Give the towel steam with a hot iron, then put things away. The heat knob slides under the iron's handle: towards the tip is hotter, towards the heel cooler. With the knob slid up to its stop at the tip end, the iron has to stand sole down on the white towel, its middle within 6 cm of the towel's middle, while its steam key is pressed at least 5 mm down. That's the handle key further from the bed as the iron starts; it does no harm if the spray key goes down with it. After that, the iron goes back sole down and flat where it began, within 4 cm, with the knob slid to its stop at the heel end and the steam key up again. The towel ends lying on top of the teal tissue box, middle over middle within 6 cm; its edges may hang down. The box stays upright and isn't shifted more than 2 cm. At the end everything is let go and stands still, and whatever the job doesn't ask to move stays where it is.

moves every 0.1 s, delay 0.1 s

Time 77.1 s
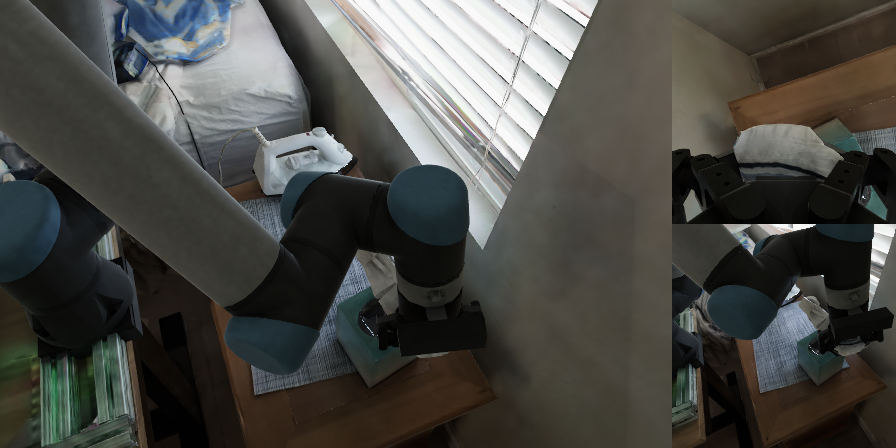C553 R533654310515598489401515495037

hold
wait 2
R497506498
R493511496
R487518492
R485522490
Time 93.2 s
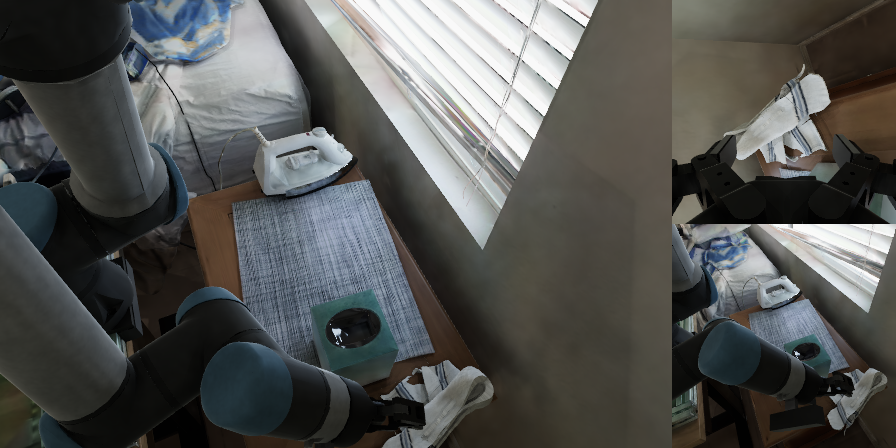C553 R519664288555583508417555505085

hold
hold
hold
hold
R492500501496493499500
R484499503493487499500
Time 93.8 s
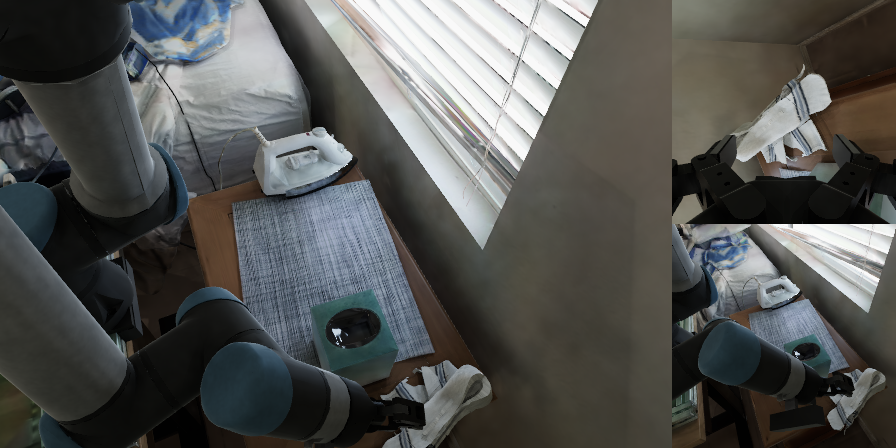C553 R519664288555583508417555504085

R473499505488477498490
R469498506486473498490
R465498507484470498484
R465497507484470498493
R465498507484470498488
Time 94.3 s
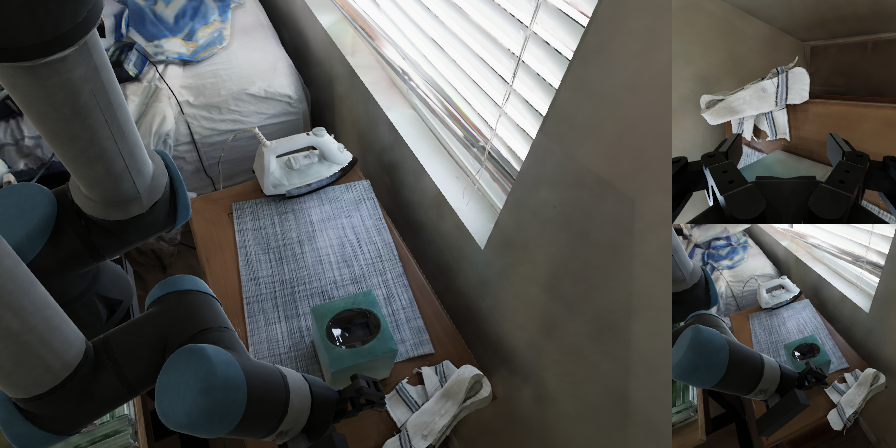C553 R506664290553584512424554462072

R465499507484470498494
R469502510484470498488
R472504512484470498493
R478509517484470498492
R480512521484470499500
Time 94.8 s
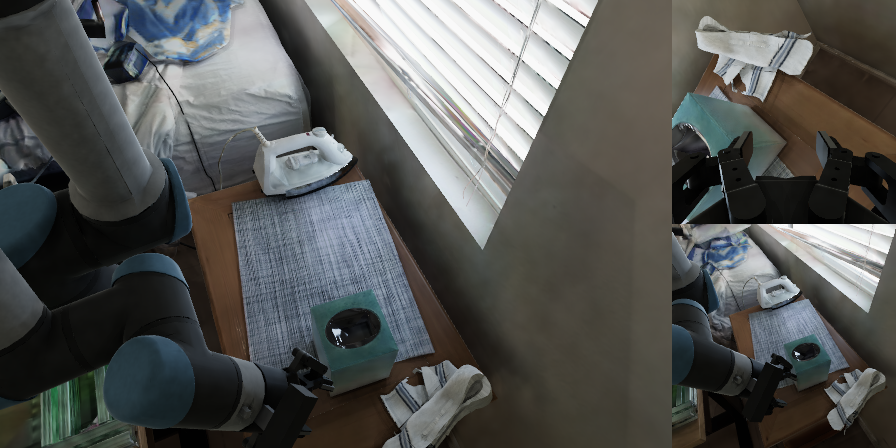C553 R492665295549586515455540420057

R487519527484470499500
R491523530485470499500
R495527533485470498500
R496527534485470498500
R496526532485472498500
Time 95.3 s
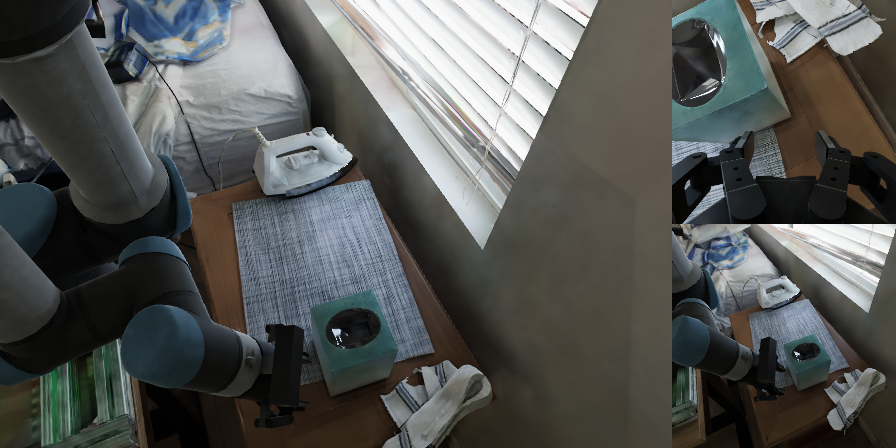C553 R488674307544589515500517401055

R497524530486474499500
R497517522490481500500
R498512516494487500500
R498505507498495500500
R499502504
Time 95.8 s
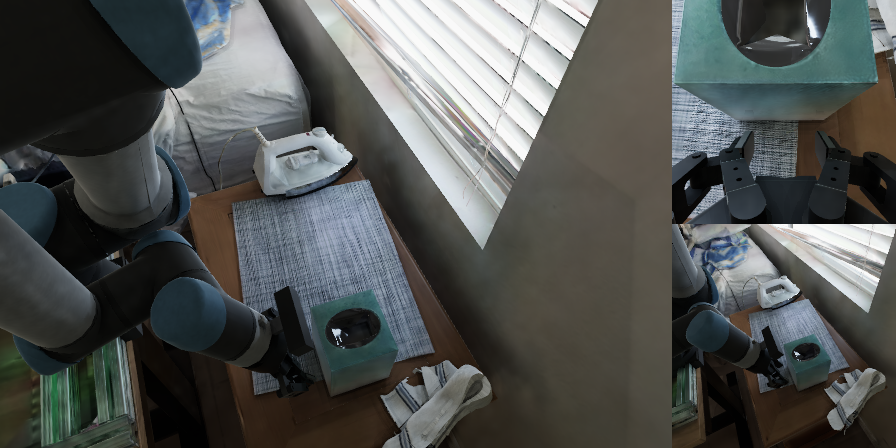C553 R487683317540590513531500405055

R499500502
R499500502
hold
hold
hold
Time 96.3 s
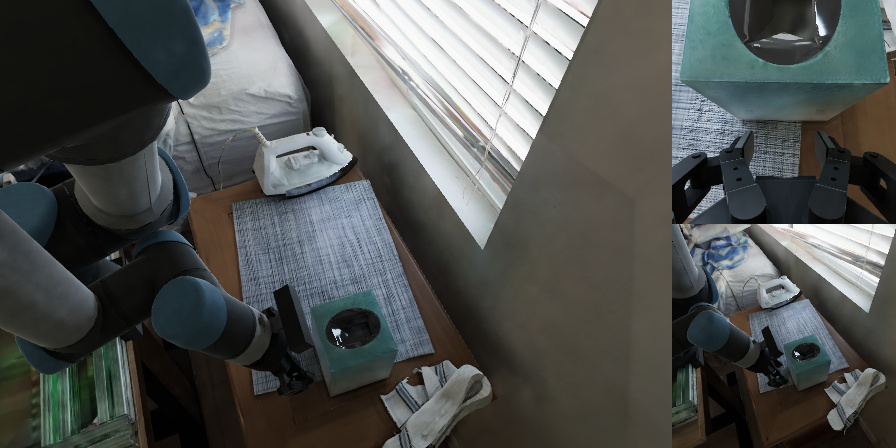C553 R487683318540591514532500405055

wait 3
R504499501
R507499503
R513500504
R515500505
R517500504500497500500
R516500504500494500500
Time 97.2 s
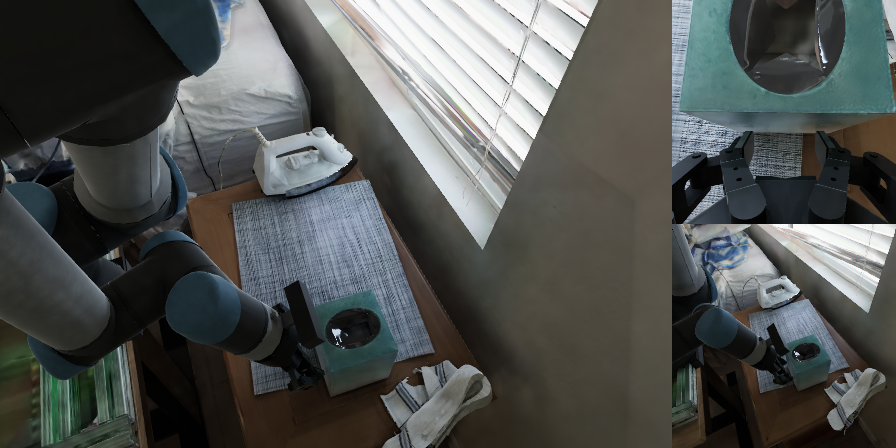C553 R491683319540591514532500405055

R516500502500492500500
R516500502500493500500
R516499502500493500500
R516500502499493500500
R516499502499493499500
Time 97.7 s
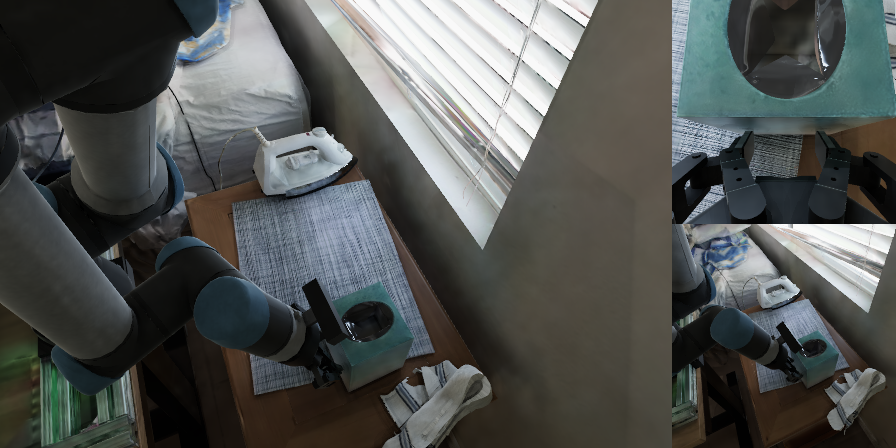C553 R498683321538591518542501409055

R516500502500493499500
R515500502500493500500
R514500502500493500500
R510499501500495500500
R507499501500497499500
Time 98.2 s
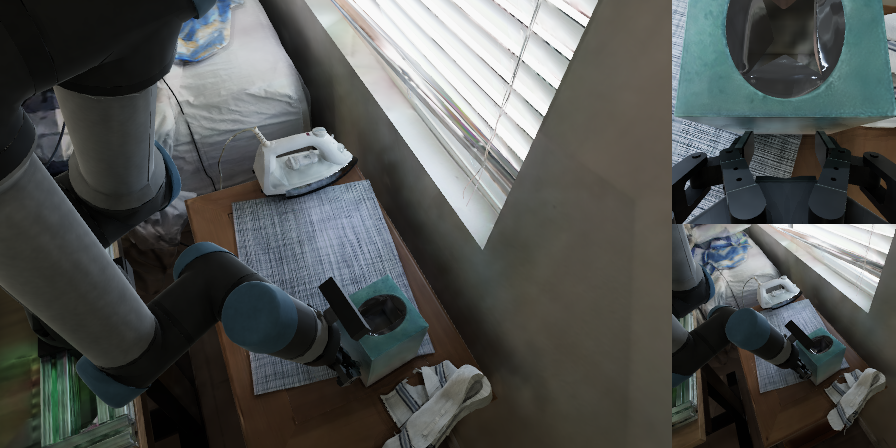C553 R504683322536591522551500414055

R504499500
R502499500
hold
hold
R498491495
R494482490
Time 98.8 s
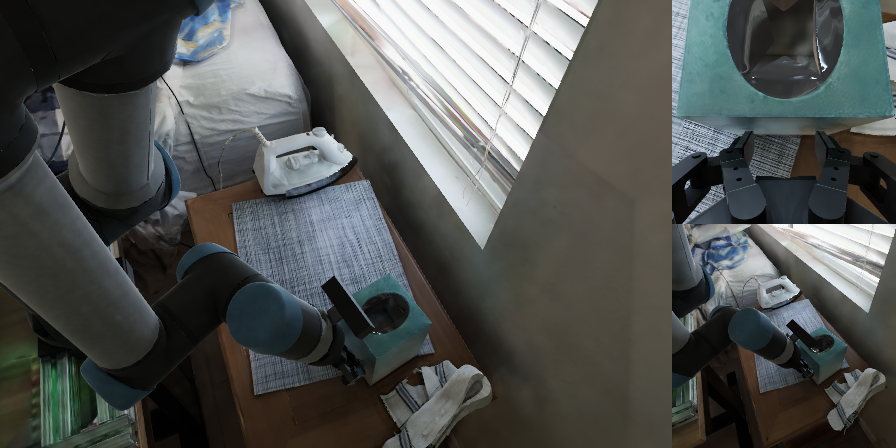C553 R505683322536591522553500415055

R499470478499499502500
R506465470497498504500
R520464461495497507500
R527468459493496508500
R538473462492495510500
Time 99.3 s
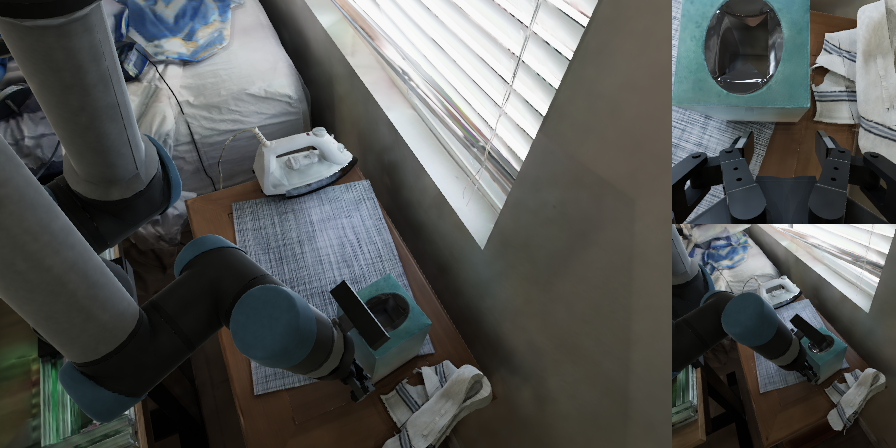C553 R508669310530593520555500417055

R543477466492495510500
R552488480493496510516
R556498491494496509516
R555506502494497507526
R551508504495497506514
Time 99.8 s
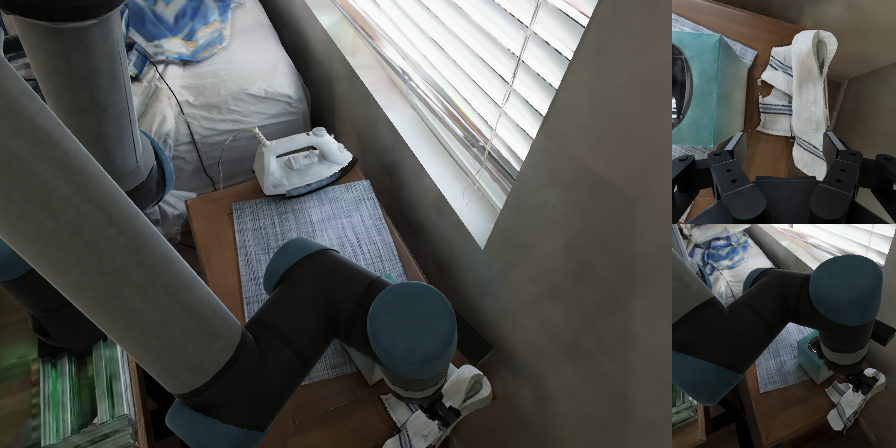C553 R530662299514598511561500421070

R536508505497498505514
R524506504498498504500
R509504502
R503503500
R499502500
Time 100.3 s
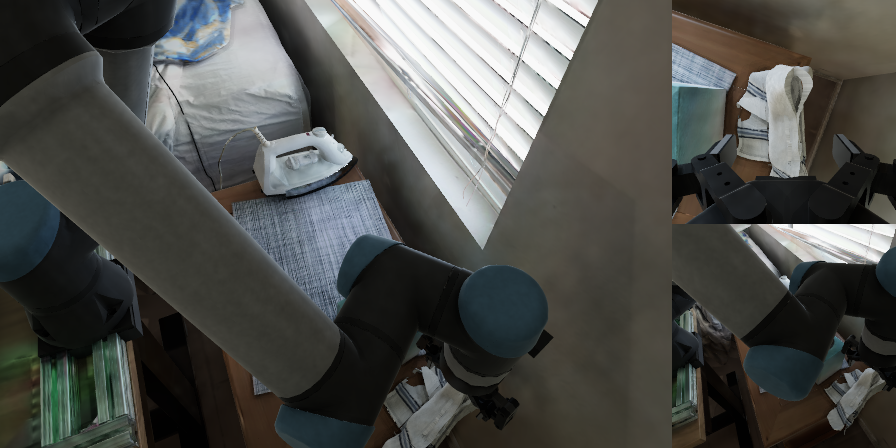C553 R543664300508599506563500423085

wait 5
R499513499499501501500
R499525498498501502500
R498542496497500504500
R498549496496500505500
R499544497497500503500
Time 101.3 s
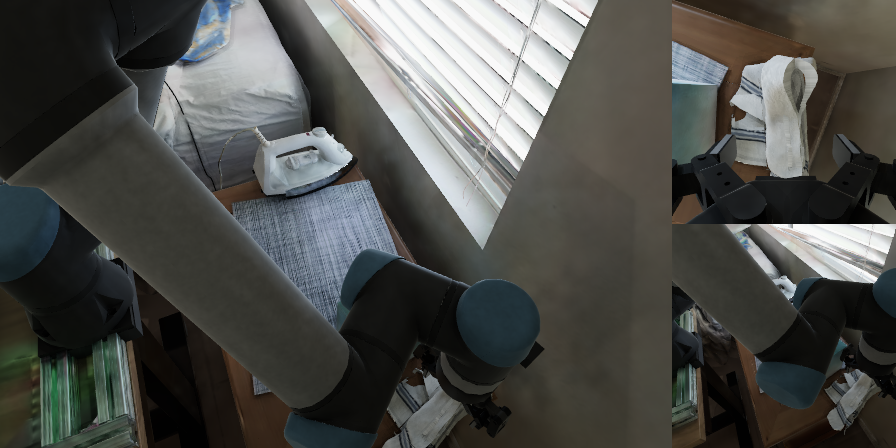C553 R543675299505600504563500422085

R500534499
R501525500
R500525500
R500518500
R500512500
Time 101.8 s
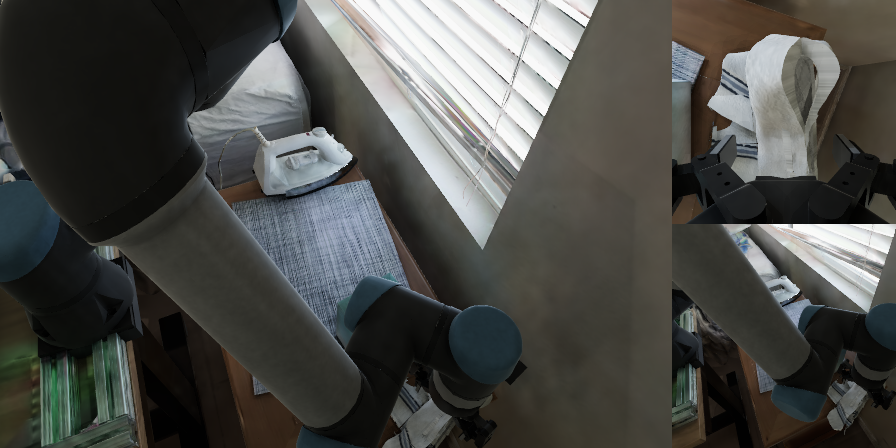C553 R542689298503600502563500422085

R500505500
R501502500
hold
hold
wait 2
R500500500500500500483
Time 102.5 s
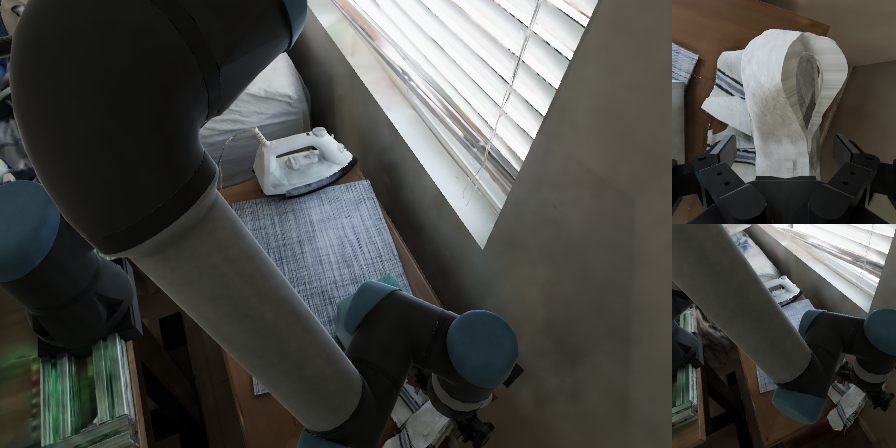C553 R542691298503600502563500422085

R500500500500500500483
R500500500500500500484
hold
hold
hold
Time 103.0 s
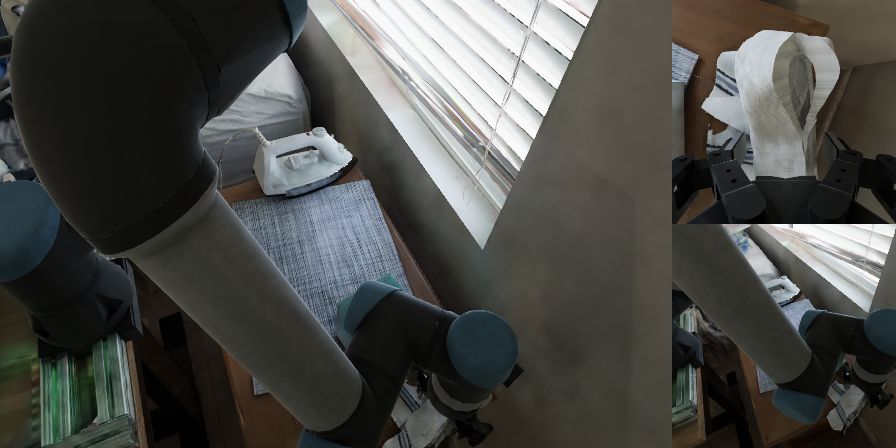C553 R542691298503600502563500422068

hold
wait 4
R500500500500500500489
R500499500500500500489
R500499500500500500478
R500499500500500500488
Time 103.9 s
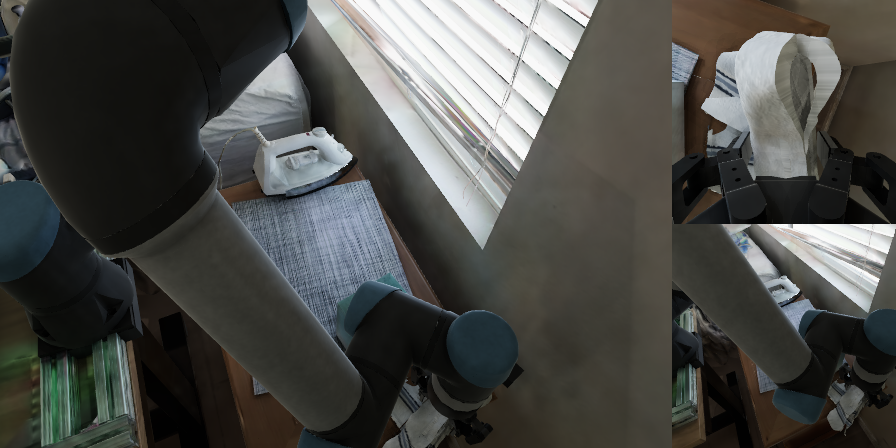C553 R542691298503600502563500422057

R500498500500500500477
R500498500500500500488
R500498500500500500467
R500499500500500500476
R500499500500500500479
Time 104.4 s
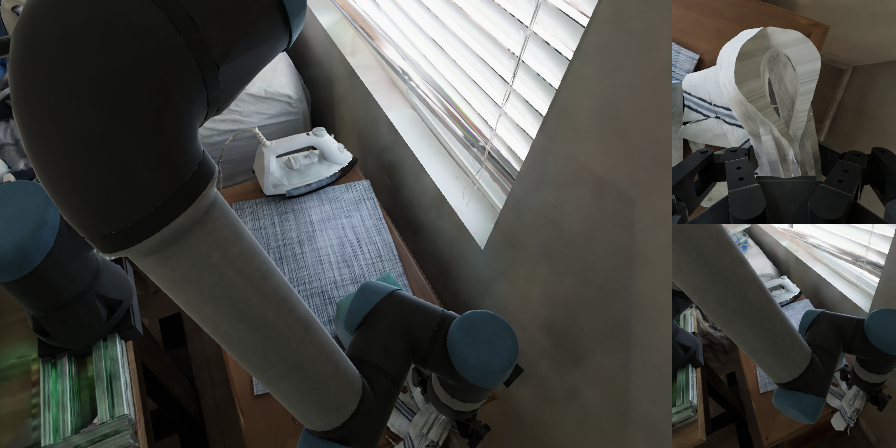C553 R542691298503600502563500422027

R500499500500500500492
hold
hold
hold
hold
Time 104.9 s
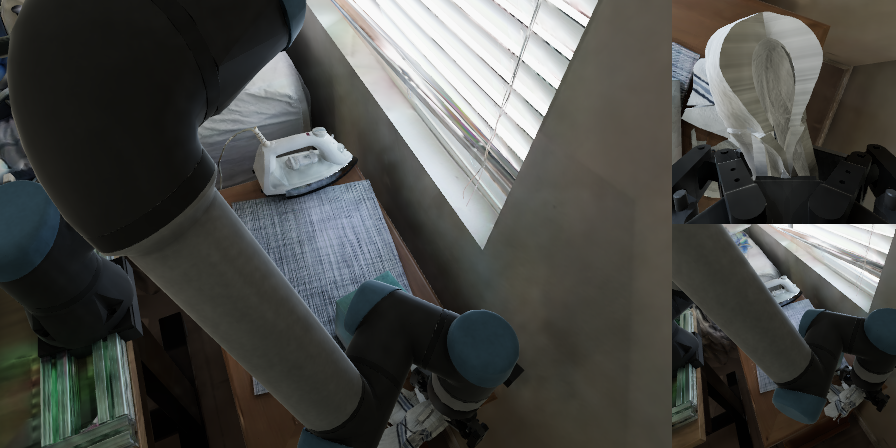C553 R542691299503600502563500422015

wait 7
R501494499
R502487497
R504478495
R505474494
R505468495
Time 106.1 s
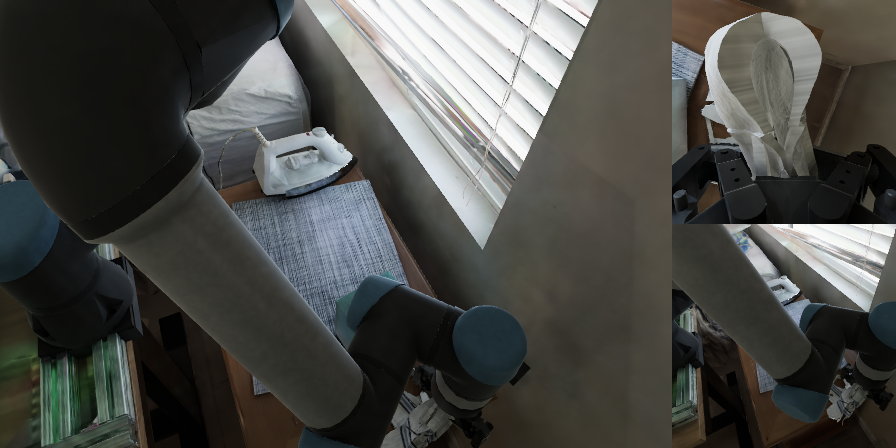C553 R543686298502600502563500422015

R504465495
R503459496
R502456497
R501454498
R501454499
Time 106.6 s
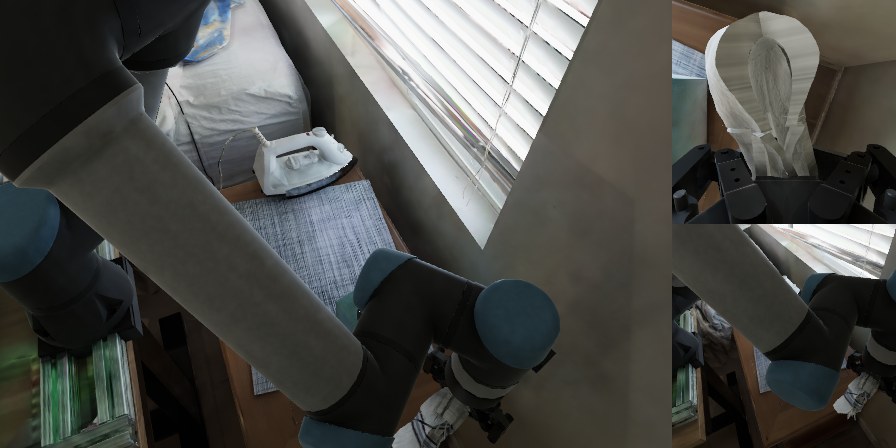C553 R544669297502600502563500422015

R501457499
R501460499
R501471499
R501480499
R501492499
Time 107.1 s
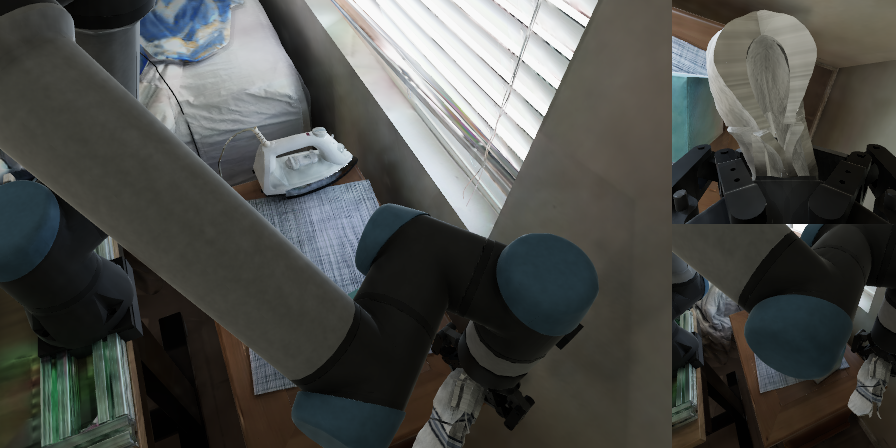C553 R544651297502600502563500422015

R501496499
hold
hold
hold
hold
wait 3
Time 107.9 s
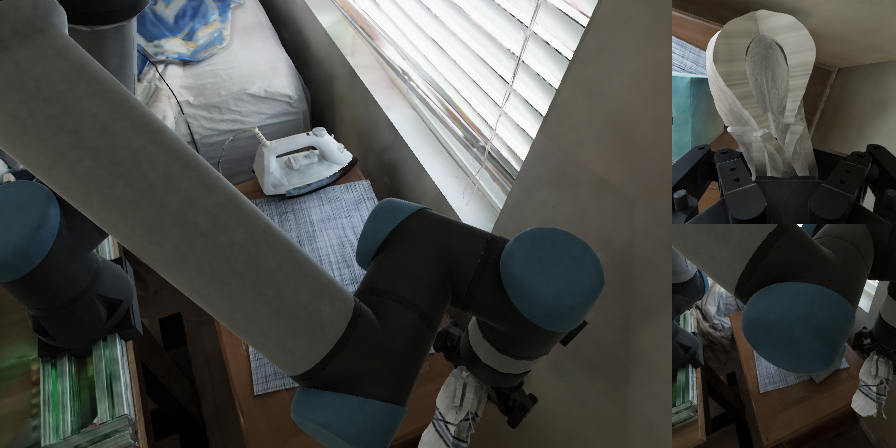C553 R544650296503600502563500422015

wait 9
R498490503
R496478506
R491464514
R487458520
R480464531
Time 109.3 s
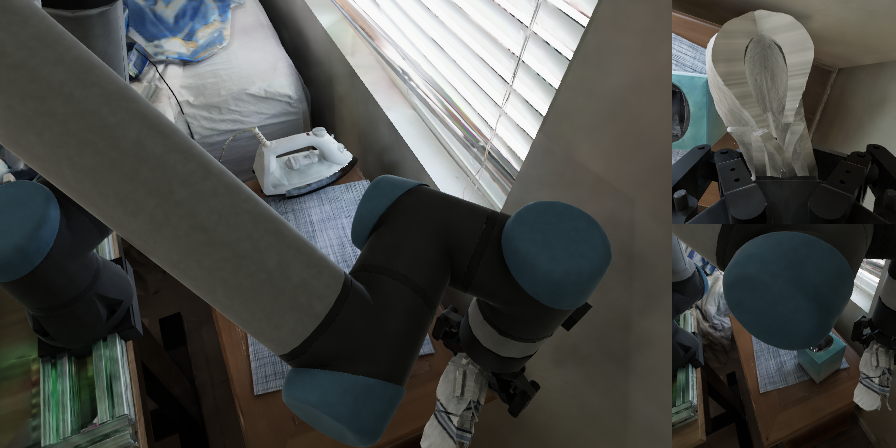C553 R542641299503600502563500422015

R475475538
R471489544
R470495545
R469499546
R469499546
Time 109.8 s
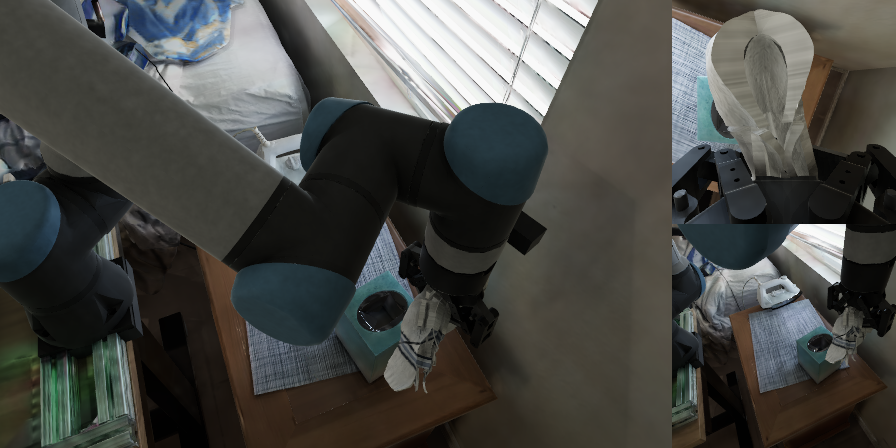C553 R531633317503600502563500422015

R471500543
R473500540
R480500528
R486499519
R493500508
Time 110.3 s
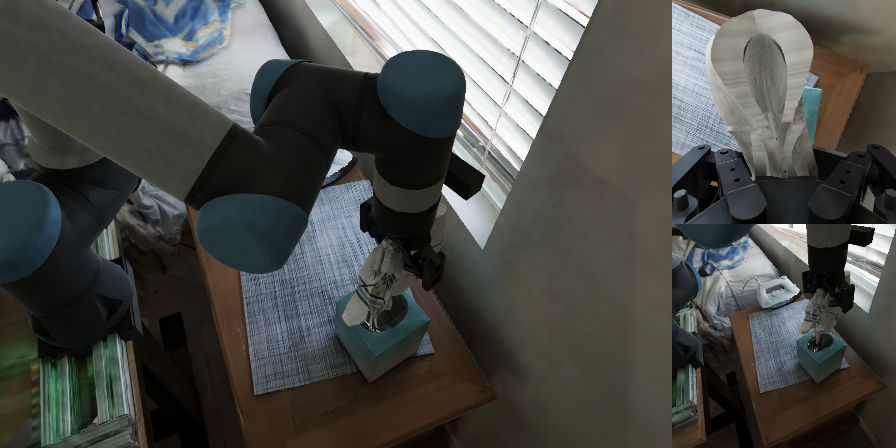C553 R520633334503600502563500422015

R496500505
R498500501
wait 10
R497505504
R494509508
R491516512
